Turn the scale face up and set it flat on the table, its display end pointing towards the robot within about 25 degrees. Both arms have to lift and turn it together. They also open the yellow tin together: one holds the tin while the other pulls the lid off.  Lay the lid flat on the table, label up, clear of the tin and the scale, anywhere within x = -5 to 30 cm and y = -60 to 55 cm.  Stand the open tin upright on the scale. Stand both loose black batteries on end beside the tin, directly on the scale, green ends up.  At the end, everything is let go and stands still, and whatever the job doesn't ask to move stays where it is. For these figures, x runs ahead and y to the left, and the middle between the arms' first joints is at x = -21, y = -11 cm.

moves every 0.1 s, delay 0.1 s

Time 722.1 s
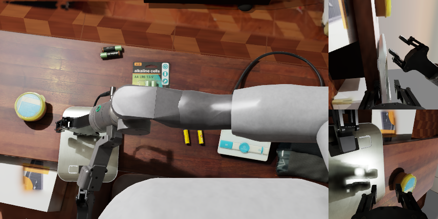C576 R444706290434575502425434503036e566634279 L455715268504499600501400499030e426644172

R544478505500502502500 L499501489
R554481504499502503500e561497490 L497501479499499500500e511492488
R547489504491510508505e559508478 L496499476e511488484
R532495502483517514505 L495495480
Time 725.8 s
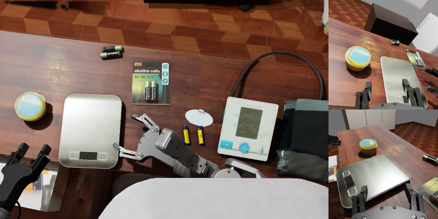C576 R476707290415519548549500587072e598659228 L428699281532535588589457485062e395608178

L473501527500515528508
L475502524499514525505e496504506
L482502517499509518505e505511495
L485497516501504512500
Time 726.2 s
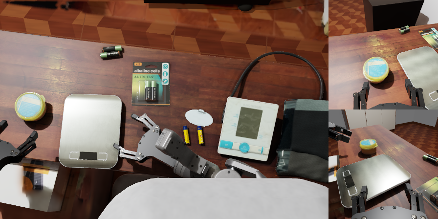C576 R476707289415519548549500587072e598659228 L418700291534548581593493465070e392607183

L494499507501503505500
L498499502e502504498
Le504504496
hold
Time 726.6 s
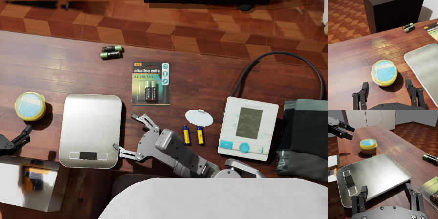C576 R476707289415519548549500587072e598659228 L415699294533550580593500462072e392609183

hold
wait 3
L501506505
L502512510
L506516518e498521513
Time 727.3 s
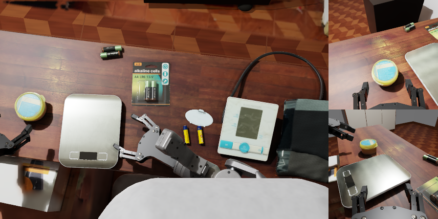C576 R476707289415519548549500587072e598659227 L415701295533550580593500462072e392611184

L508518524e498526516
L507514523
L506510519
L506507514
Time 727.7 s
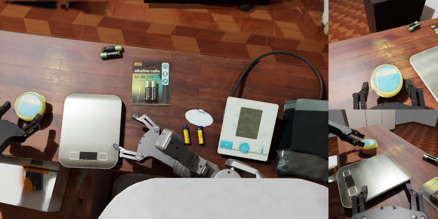C576 R476707289415519548549500587072e598659227 L417708303533550580593500462072e391619190

L505506512
L503503507500500501479
L501501502500500501479
L501500500500500500484
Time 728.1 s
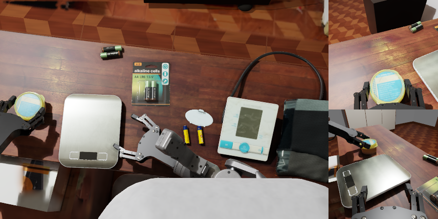C576 R476707289415519548549500587072e598659227 L419710306532550580593500462068e391622193

L501500500500500500484
L501500500500500500484
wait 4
L500491500
L500482500
L506473500500504500490
L513470499500508500490
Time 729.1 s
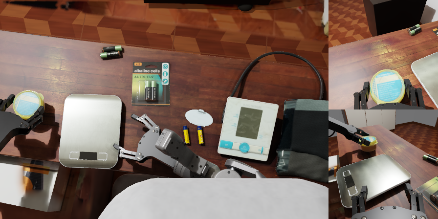C576 R476707289415519548549500587072e598659227 L420705306533550580592500461068e390620192

L527480497500515500490
L537492495500521500490
L542497494501524500490
L542498496501524500490e490500528
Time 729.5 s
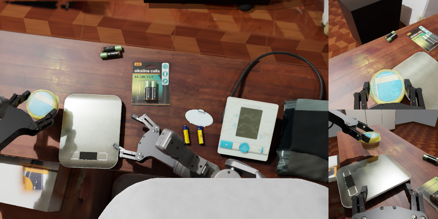C576 R476707289415519548549500587072e598659227 L432699304552551569580499440068e387614196

L542498496501525500490e491501532
L542497497501525500490
L541497497501524500490
L541497497501524500490
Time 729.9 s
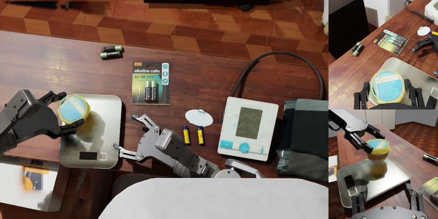C576 R476707289415519548549500587072e598659227 L450699300573551546554499416068e383615209

L532500500502519499490
L524503504502513499490
L512510504501506499490
L504513505
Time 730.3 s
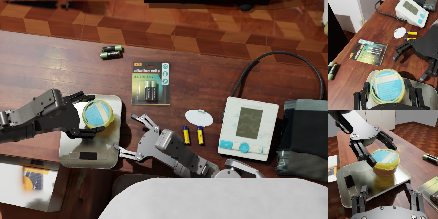C576 R476707289415519548549500587072e598659227 L462701299582551526531500405068e385624216

L499512503
L500507502
L500502502
hold
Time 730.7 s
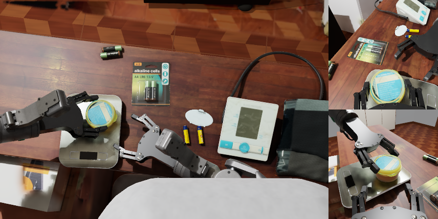C576 R476707289415519548549500587072e598659228 L462705300582550526531500405068e387629216

hold
hold
R492502507
R484505515
R475505521
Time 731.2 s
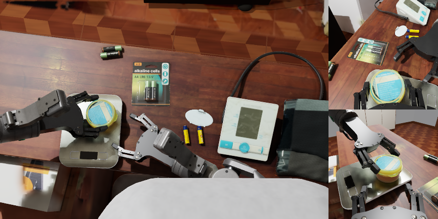C576 R474708291415519548549500587072e596660228 L463705300583550526531500405068e387629216

R470507523
R473505518
R480504514
R491502508500500499472
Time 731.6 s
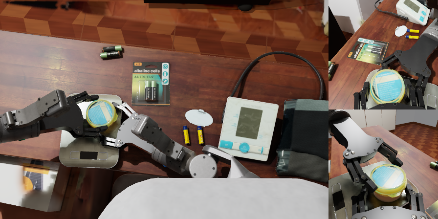C576 R463710298415519548549500587072e586663233 L463705300583550526531500405068e387629216

R497500504500500500472
R499500500500500500482
R499500499500500500483
R499499500500500500483
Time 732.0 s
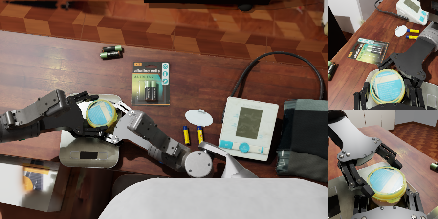C576 R462711300415519549550500587062e583664235 L463705300583550527531500405068e387629216

R499499500500499500483
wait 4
L500496500
L500492500
L500487500
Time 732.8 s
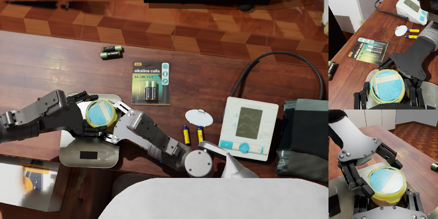C576 R462711299414519548549500587062e583663235 L462705300582550526531500405068e387628216

L501482501
R502503501 L502476501
R502502500 L502474501
L502484500
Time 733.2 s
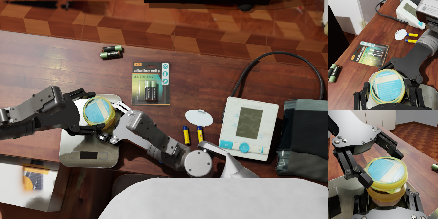C576 R462711299414519548549500587062e583663235 L462698300582550527531500405068e385623216

L502493499
L502497499
L502497500
L503497501
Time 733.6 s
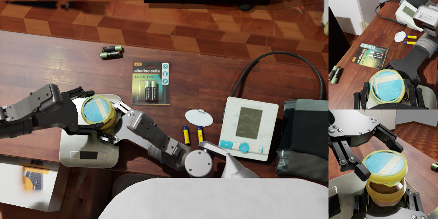C576 R462711299415519548549500587062e583663235 L462696299582551526531500405068e384620217

L503497501
L502497501
L501498501
hold
hold
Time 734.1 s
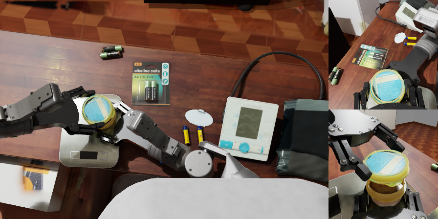C576 R462711299415519548549500587062e583663235 L462696300582550526531500405068e384620216

hold
R500500500500500500514 L491501501500496500490
R500500500500500500512 L482502503500491500490
R500500500500500500510 L464506503500484501490
L452509503499479501490
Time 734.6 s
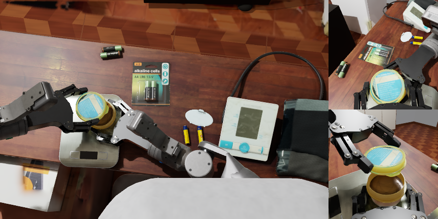C576 R462710299414519548549500587071e584663235 L457695302579549536541500409068e383616215

R508499495 L442514501498476501490
R516497491 L436515501498472500490e509507455
R527494485 L437513503499472500490e513516453
R533490481 L442513505500474501490
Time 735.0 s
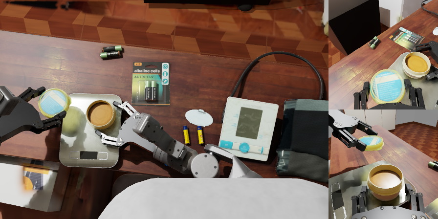C576 R466709297415519548549500587072e589662233 L434699305561550561571500429068e383611206

R541480477 L461522504500483501490
R545469474 L477533500499490500490
R544465476e547473473 L491533501500496500490
R541467477e541471474 L497530501
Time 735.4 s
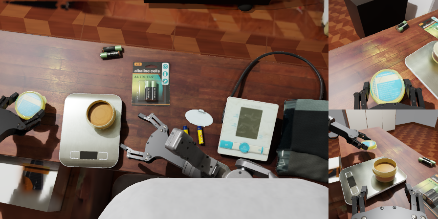C576 R483700287414519548549500587072e606655226 L420709306546551573585500447068e386617200

R529476483 L499519501
R520484489 L499511501e506515498
R509491496 L500504501e504509497
R504497500
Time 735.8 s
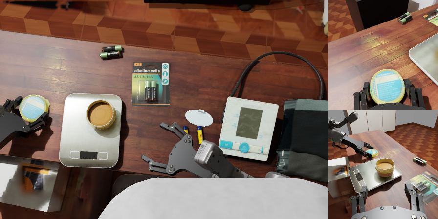C576 R493692281414519548549500587072e617646219 L419716306546550573585500447068e388624201

R500499502
R500499502
hold
hold
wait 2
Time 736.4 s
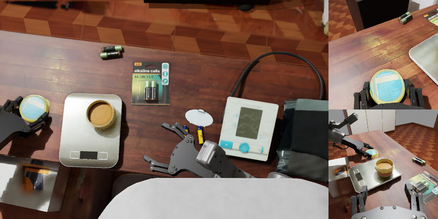C576 R494691281414519548549500587072e617645219 L419716306546550573585500447068e388624201

hold
L500500500500500500514
L500500500500500500506
hold
hold
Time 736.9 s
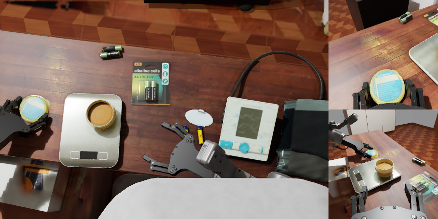C576 R494691281414519548549500587072e617646219 L419716306546550573585500447071e388624201

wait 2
L500490500
L500480501
L509474507499504501500
L519475511497507503500
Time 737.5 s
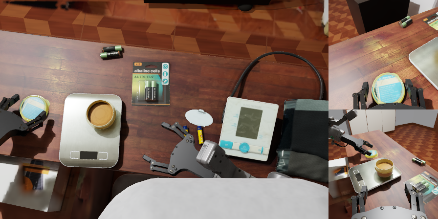C576 R494691281414519548549500587072e617646219 L419712307546551573585500447072e387620202

L535478523495513505489
L546482532493518507489
L550481538493520508483
L533484527497512505488e503518523
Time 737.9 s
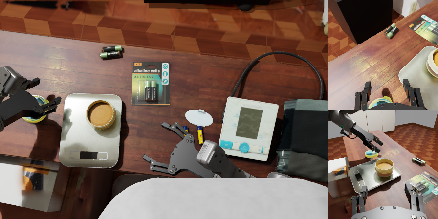C576 R494691281414519548549500587072e617646219 L433706315553562557573500431061e383616213

L535483530497512505493e510532524
L527491519497509504500
L533486530496511508491
L522496518495509509491
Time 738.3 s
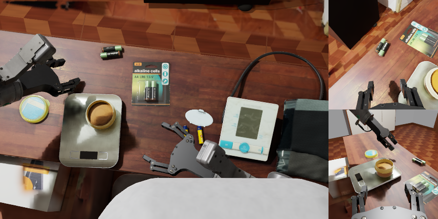C576 R494691281414519548549500587072e617646219 L445703323555571543561501420050e386626224

L536488531495513510494
L535499528490515520492
L542496534490516523493
L536500530491515525491
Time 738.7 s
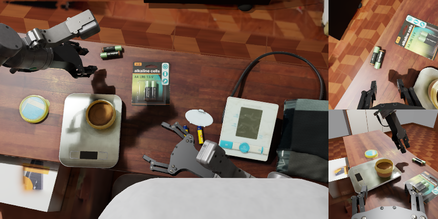C576 R494691281414519548549500587072e617646219 L457703332542588523544502410039e396635245

L531504527491514526494
L527505522491513525493
L523505520492512523495
L515504516494508517495
